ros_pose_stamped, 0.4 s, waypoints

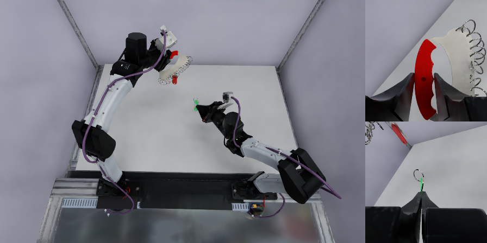R 322 -53 210, 84 55 -1, 44 -68 -58, 2. L 478 92 346, 72 -60 -33, -69 -66 -31, 29. Camera -165 4 955, 48 2 -88, 2 -100 -1
right_pose: {position: {x: 0.3219, y: -0.0529, z: 0.2099}, orientation: {x: -0.710, y: 0.014, z: -0.581, w: 0.398}}
right_gripper: {position: 0.0016}
left_pose: {position: {x: 0.4781, y: 0.0918, z: 0.3463}, orientation: {x: 0.710, y: -0.402, z: 0.568, w: 0.104}}
left_gripper: {position: 0.0289}

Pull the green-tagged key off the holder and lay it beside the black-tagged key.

right_pose: {position: {x: 0.3485, y: -0.0785, z: 0.1192}, orientation: {x: -0.865, y: -0.018, z: -0.440, w: 0.240}}
right_gripper: {position: 0.0000}
left_pose: {position: {x: 0.4782, y: 0.0920, z: 0.3463}, orientation: {x: 0.710, y: -0.402, z: 0.568, w: 0.104}}
left_gripper: {position: 0.0000}
